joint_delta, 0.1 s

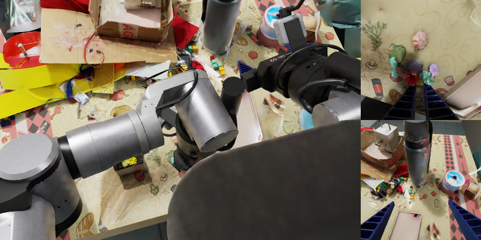R joints -10 -8 -6 -139 -14 87 -93, 435 -221 179, 80 12 -59, 15 -99 0, 103. L joints -73 17 -73 -82 66 83 -21, 299 -53 13, 0 0 -100, 50 -86 0, 16. Camera 101 46 836, 34 -10 -93, -27 -96 0

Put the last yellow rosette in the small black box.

L495505504487505509493484
